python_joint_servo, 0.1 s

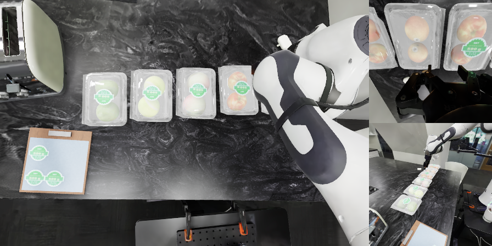R joints -4 27 -11 -103 9 141 -19, 686 -169 113, 20 -4 -98, 5 100 -3, 68. Camera 461 173 700, 12 -11 -99, -6 -99 11
arm.servo_j([-0.072, 0.466, -0.191, -1.794, 0.162, 2.465, -0.330])
arm.gripper.move(0.068)

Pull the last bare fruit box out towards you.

arm.servo_j([-0.167, 0.568, -0.144, -1.647, 0.242, 2.476, -0.450])
